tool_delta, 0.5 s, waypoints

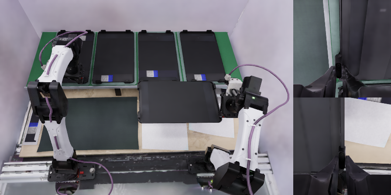R 347 791 378, -8 89 45, 100 7 4, 10. L -300 836 565, -27 96 2, -3 -3 100, 10. Camera 963, 3 87 50, 100 -3 0

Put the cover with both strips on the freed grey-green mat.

R500500500500500500490 L498499504501499501491
